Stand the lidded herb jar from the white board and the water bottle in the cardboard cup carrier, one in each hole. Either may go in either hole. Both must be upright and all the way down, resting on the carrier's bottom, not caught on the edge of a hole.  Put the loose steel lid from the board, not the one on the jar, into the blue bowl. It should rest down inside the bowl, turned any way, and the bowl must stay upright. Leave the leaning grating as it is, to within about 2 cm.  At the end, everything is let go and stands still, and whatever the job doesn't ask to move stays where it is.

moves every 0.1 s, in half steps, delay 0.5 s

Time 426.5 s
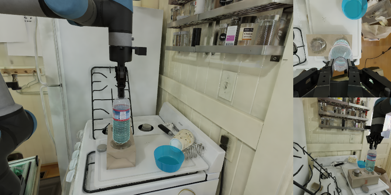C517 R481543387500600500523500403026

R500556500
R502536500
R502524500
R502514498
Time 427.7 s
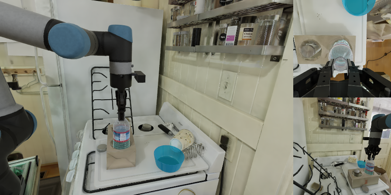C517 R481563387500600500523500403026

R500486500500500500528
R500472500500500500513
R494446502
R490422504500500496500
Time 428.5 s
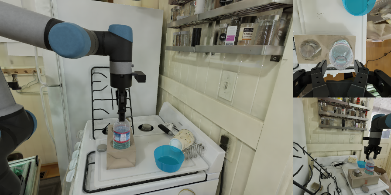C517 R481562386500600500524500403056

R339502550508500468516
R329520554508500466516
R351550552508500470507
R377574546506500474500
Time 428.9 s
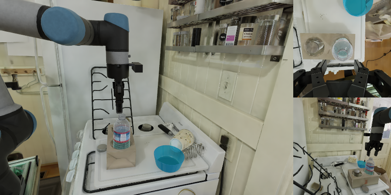C517 R477553388503600501524500403057

R423614537504500482500
R462646529504500488500
R496670522502500494500
R516682518
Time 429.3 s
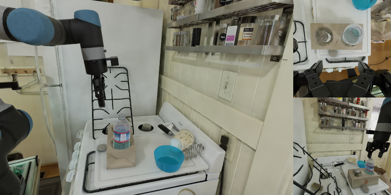C517 R458554394516599503524500403072

R526670514
R526656510
R522620508
R516590506
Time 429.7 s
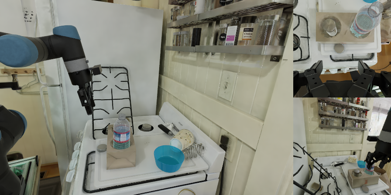C517 R450568398523597505524500403072

R510558504
R506534502
R502518500
R500508500
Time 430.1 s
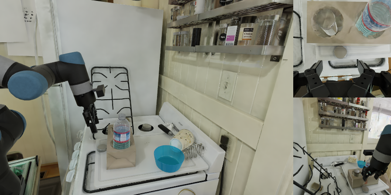C517 R453589400523597506524500403072

hold
hold
hold
R504516502500500500492
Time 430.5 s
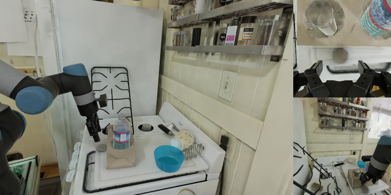C517 R454594400523597506524500403072

R508534502500500500492
R516560504500500498492
R520580506
R520578504
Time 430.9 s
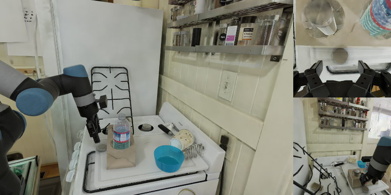C517 R454595400523597506524500403072

R516568504
R510546502
R506528500
R504514500
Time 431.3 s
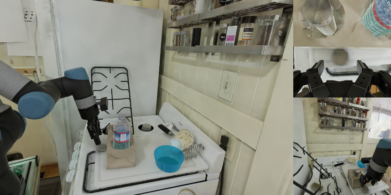C517 R456600400523597506524500403064

R502506500
R502502500500500500460
R500498500500500500460
R500498500500500500460
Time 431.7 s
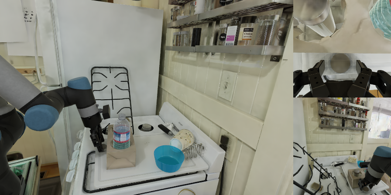C517 R457607401524597506524500403064

hold
R500498500500500500460
R500498500500500500460
R500498500500500500460
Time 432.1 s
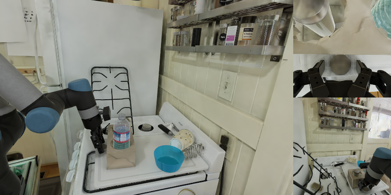C517 R458608401524597506524500403064

R502498500500500500460
R498484500
R494468498
R484426496
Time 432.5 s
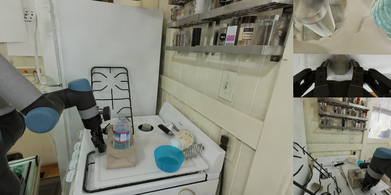C517 R457608401524597506524500403042

R474386494
R462344491
R454312489
R452290487
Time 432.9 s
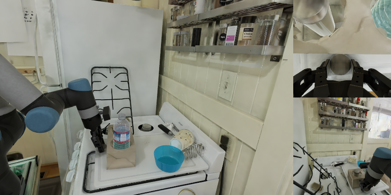C517 R457607401524597506524500403042

R454276485
R480284480
R506294476500500502490
R556326471500500506490
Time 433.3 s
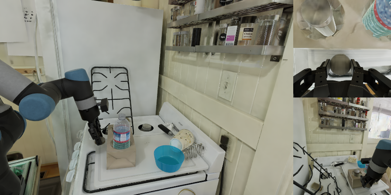C517 R454593400524597505524500403042

R600354467498500510490
R647396464498500514490
R683432461496500516490
R709462459496500520490
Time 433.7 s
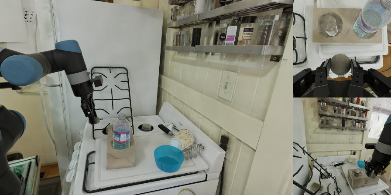C517 R451567398524597505524500403042

R723482457496500520490
R731494457496500522490
R733502457496500522490
R731522459496500522490
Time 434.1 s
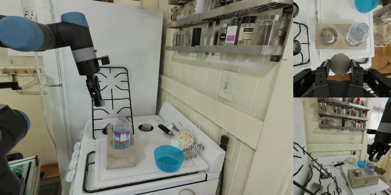C517 R463551394520598504524500403042

R729540461496500520490
R707578465496500518490
R684610469496500516490
R642650474498500512490
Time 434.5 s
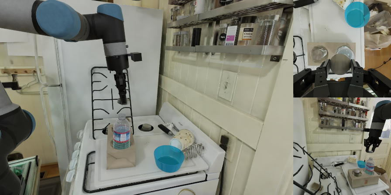C517 R490548389511599502524500403042

R608678480498500508490
R570678487
R542670493
R522638496
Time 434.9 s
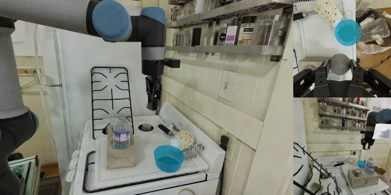C517 R518555384503600500524500403042

R510608498
R504572498
R500546500
R500528500
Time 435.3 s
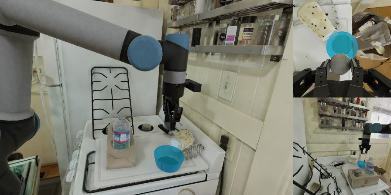C517 R529575383500600500524500403042

R500518500
R500512500
R500510500
R498508500
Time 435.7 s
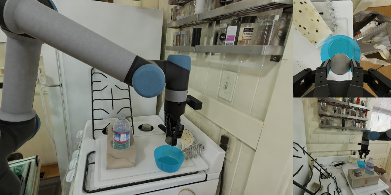C517 R530584382500600500524500403042

R498504500
hold
hold
hold
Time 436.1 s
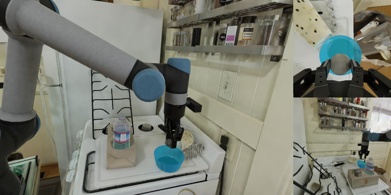C517 R530585382500600500524500403042

hold
R500516500
R500532500
R500564500
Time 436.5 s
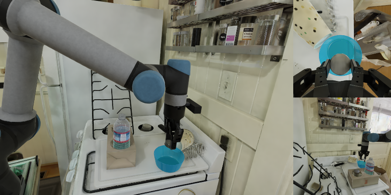C517 R529586382500600500524500403042

R500592500
R500598500
R500596500
R500578500
R500560500
R500540500
R500524500
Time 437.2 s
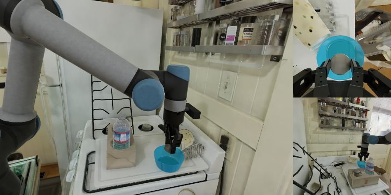C517 R529594382500600500524500403042

R500514500
R500506500
hold
hold
